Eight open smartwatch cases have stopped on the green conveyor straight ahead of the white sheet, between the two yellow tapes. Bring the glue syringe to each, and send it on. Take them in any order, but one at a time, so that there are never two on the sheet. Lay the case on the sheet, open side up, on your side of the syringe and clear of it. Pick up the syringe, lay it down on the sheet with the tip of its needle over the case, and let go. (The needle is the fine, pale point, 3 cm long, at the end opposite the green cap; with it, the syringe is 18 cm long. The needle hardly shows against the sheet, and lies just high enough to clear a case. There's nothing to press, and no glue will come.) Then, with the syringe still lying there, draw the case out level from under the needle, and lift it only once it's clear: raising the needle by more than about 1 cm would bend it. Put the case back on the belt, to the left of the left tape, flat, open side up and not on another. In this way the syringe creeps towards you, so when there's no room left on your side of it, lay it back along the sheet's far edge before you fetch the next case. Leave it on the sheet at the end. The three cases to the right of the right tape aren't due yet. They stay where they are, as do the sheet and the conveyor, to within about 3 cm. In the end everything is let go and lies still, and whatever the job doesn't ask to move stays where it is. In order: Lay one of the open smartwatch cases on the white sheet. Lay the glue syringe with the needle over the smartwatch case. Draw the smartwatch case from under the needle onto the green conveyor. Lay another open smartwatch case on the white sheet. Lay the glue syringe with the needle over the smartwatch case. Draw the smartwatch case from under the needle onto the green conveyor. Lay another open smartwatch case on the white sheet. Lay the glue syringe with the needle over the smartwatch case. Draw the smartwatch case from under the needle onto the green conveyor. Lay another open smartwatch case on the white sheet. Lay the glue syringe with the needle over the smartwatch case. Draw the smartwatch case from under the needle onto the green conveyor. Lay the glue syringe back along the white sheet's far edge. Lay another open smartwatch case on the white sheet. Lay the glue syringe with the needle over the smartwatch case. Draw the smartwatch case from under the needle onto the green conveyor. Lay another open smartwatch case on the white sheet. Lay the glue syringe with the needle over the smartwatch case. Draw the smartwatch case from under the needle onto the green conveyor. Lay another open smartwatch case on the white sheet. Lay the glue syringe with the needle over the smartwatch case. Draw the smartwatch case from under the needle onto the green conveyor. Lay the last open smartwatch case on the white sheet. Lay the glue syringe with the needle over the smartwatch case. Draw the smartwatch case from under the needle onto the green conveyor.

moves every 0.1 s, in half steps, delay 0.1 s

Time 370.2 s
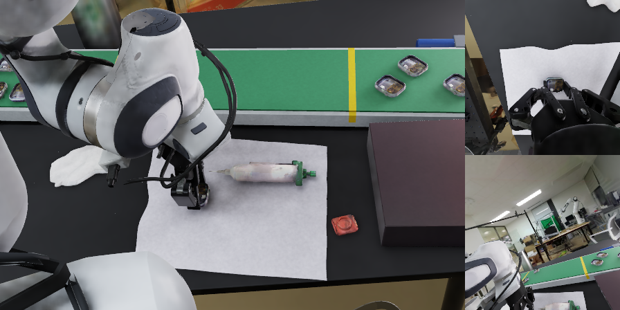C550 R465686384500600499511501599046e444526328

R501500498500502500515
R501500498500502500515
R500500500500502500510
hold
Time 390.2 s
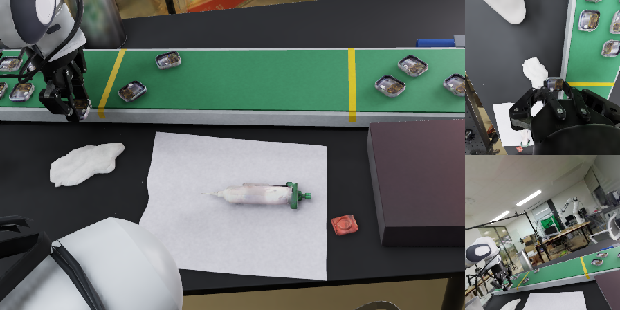C550 R413666421498600502512498599046e426529326

R440502568493500496490
R439502570493500496490
R440504568495502497490
R457504550495502497490
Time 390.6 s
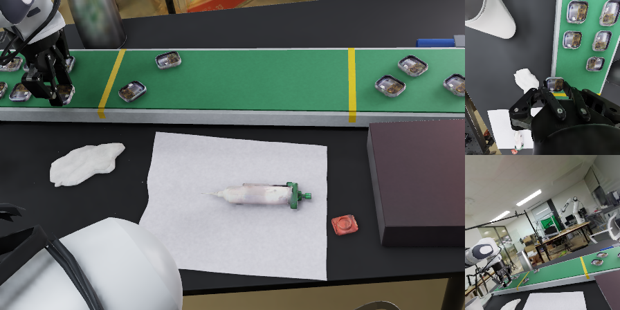C550 R404666431499600501511499599046e422535332

R463510545495502497490
R467514538495502497490
R468514537
R474510528
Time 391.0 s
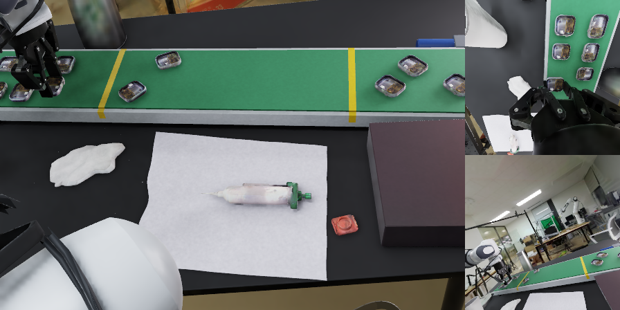C550 R398667438500600502511498599046e418541336

R482514519
R489518512494502501490
R492518504494502501490
R493518503494502501490
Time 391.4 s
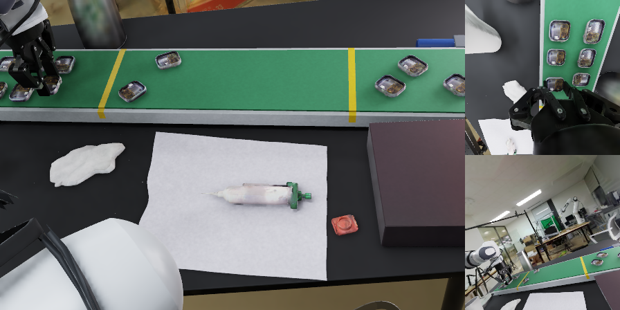C550 R396670441500600502511498599046e416545339

R494516501
R494514501
R494514501
R496510499
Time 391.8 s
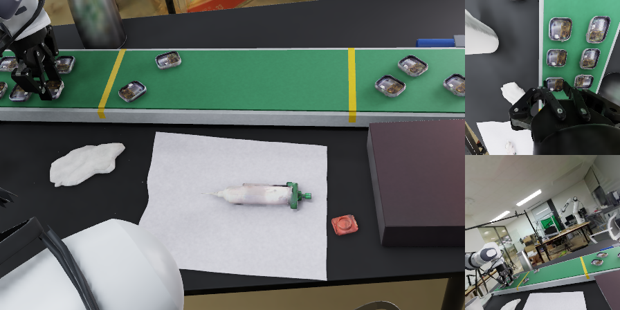C550 R395673441500600501512499599046e416547340

R496504499
R496500499
R494496501
R494496501
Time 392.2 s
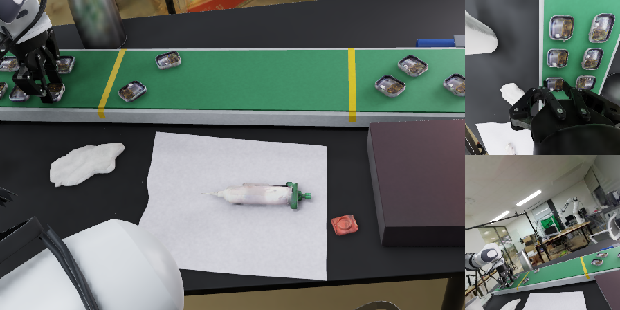C550 R395675441500600500512500599046e416548341

R497496501
hold
hold
R501500496
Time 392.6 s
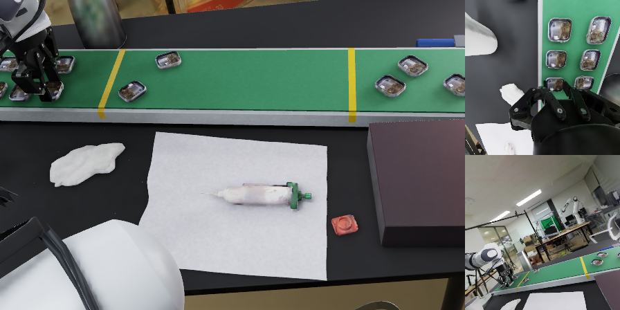C550 R395674442500600500512500599046e416548341

hold
hold
hold
hold
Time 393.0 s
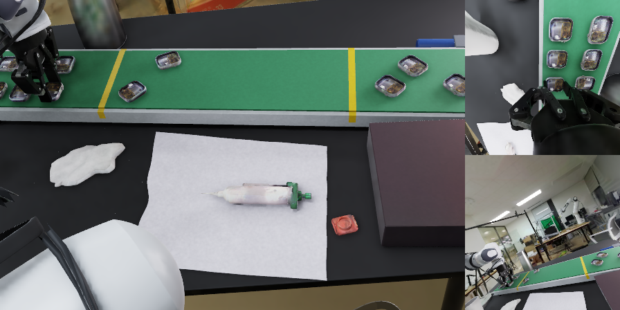C550 R395674441500600499512501599046e416548341

hold
R500500500500500500515
R500500500500500500515
R500500500500500500515
R500500500500500500510
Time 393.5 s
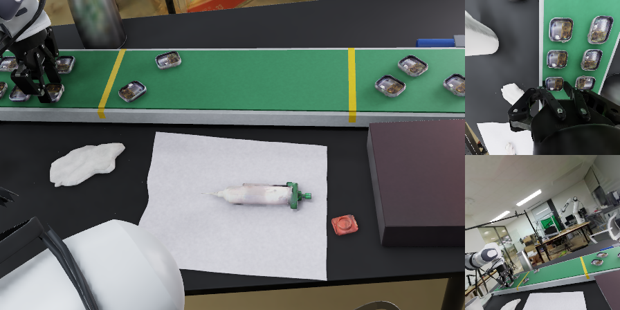C550 R395674441500600499512501599055e416548341

hold
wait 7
R500484500
R500470500
R514452504
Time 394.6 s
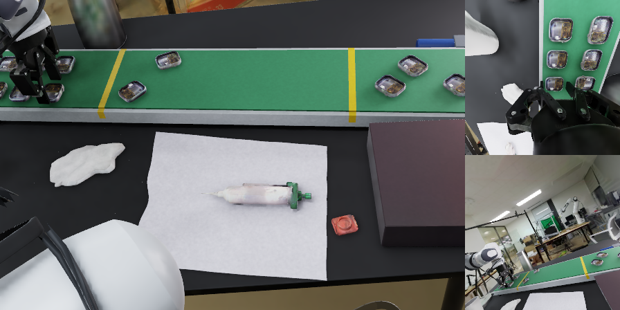C550 R394674441499600499512501599061e416547341

R530438506501498498500
R555444511501490498505
R578456513499482497505
R594474515499476497507
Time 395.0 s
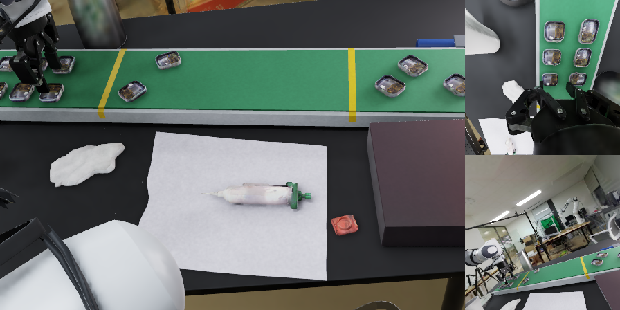C550 R397668444499600500512501599064e418546341

R603484516501474496500
R601490515501472496506
R596490514501472496500
R592490514499472497505
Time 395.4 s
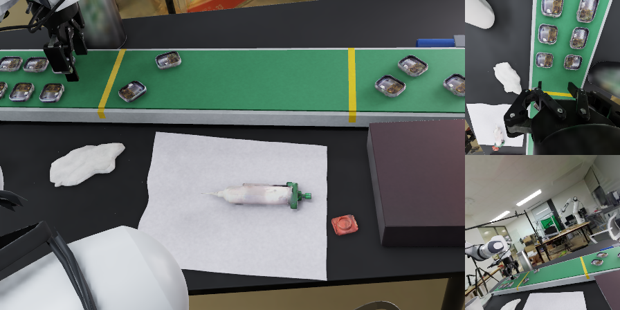C550 R411667448499600500502500600071e423545343

R591492515499472497500
R590492517499472497506
R589492518499472497500
R589494521501472496506
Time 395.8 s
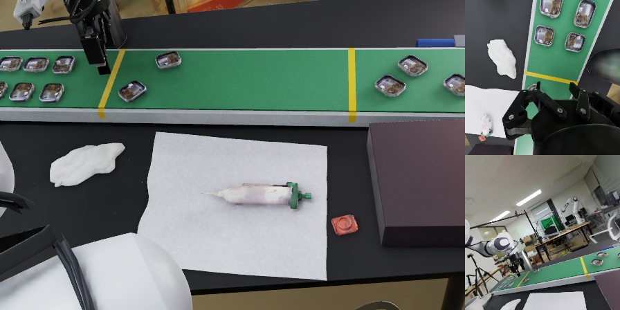C550 R426666451498600500490500600079e429545345

R588496523501472496500
R589500526501470496506
R584502525499468494500
R562504520499474494500
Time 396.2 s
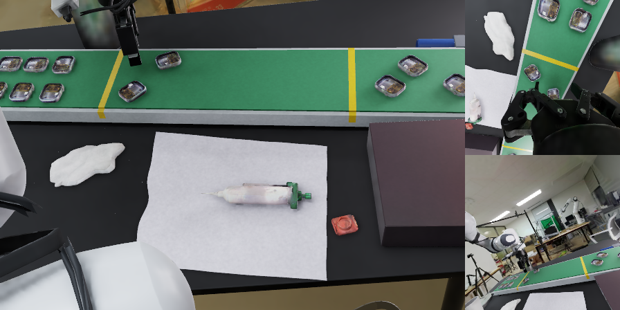C550 R438665454498600500481500598084e433546347

R551514517499478494500
R540522515498482496500
R537528513498484496500
R531526511501486496500
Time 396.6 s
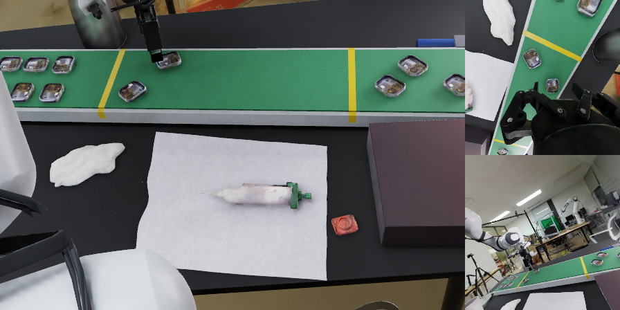C550 R445667456498600499474500596086e437548350

R525526509501490496500
R514524507501492496500
R509522508502492497500
R509522508502492497500
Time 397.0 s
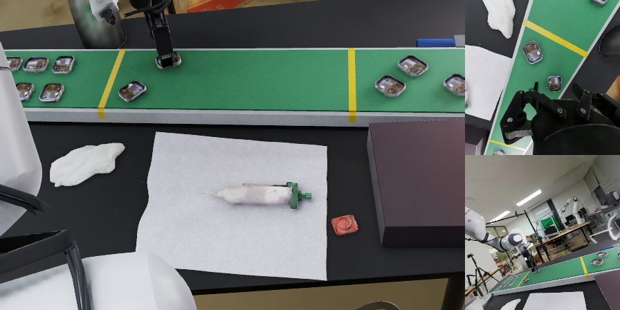C550 R448671456499600498472501596086e438550352

R509520508502492497500
R511520509505494496500
R509518511505494496500
R509514511505494496500
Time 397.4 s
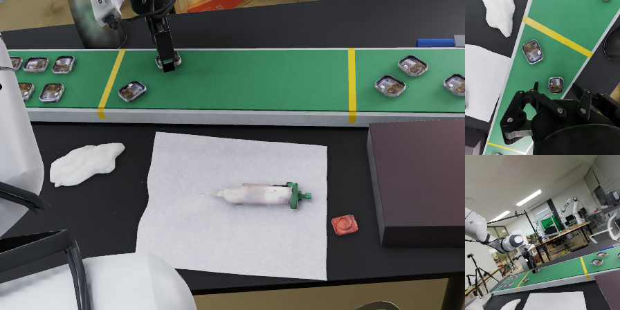C550 R448674456499600497471502596086e438552353

R507510512505494496500
R506506513505494496500
R506502513507494497500
R507502512507494497500
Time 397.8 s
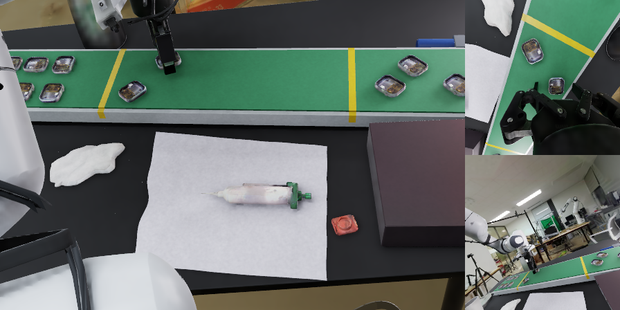C550 R449675456499600497471503596086e438553353

R508502510507494497500
R507502507504494498500
R506502502
R504502501
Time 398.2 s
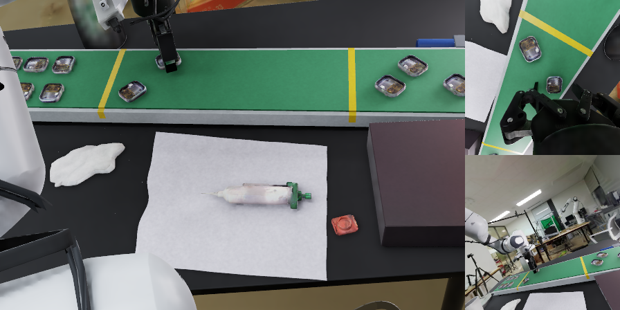C550 R449675458499600499469501595086e438553353

hold
hold
hold
hold
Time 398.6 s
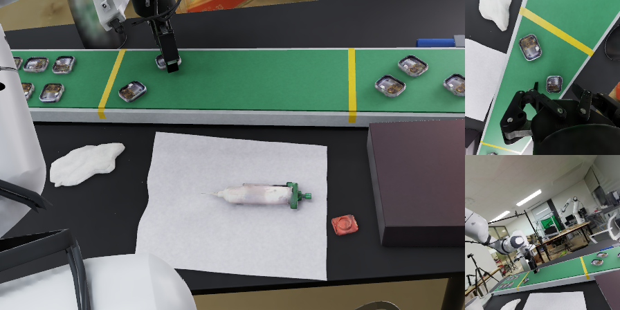C550 R449675458500600499468501595086e439553353

hold
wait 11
R499500497500500500460
R499500497500500500460
R499498497500500500460
